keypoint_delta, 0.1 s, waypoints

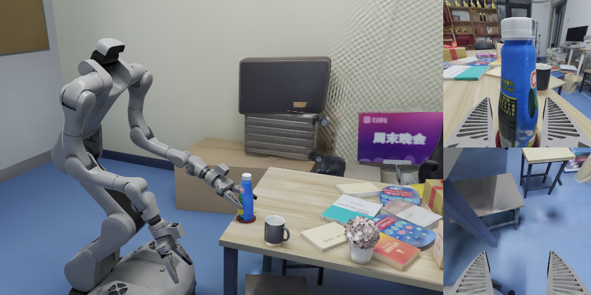R -158 1036 1339, 46 87 -19, -34 -2 -94, 119. L 120 840 1579, 76 30 -57, -60 0 -80, 107. Base. Camera 930, 0 34 94, 100 0 0

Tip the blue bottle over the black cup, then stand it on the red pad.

R500500500498500496502500504 L467489529497500495503500502 B500500500
